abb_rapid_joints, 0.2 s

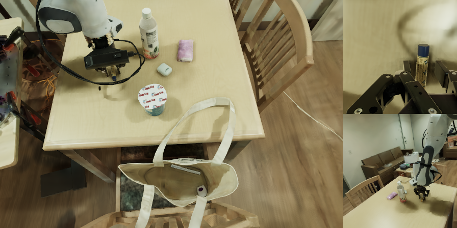R joints -4 31 -3 -136 7 167 -102, 481 -70 16, 0 0 -100, -100 2 0, 41. Camera 558 -645 707, 12 44 -89, 96 -26 0
MoveAbsJ [-4.0,31.1,-2.9,-136.0,7.2,167.2,-101.7], vmax, fine, tool0;
g_MoveTo 41.1;

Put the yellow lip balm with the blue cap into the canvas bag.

g_MoveTo 1.7;
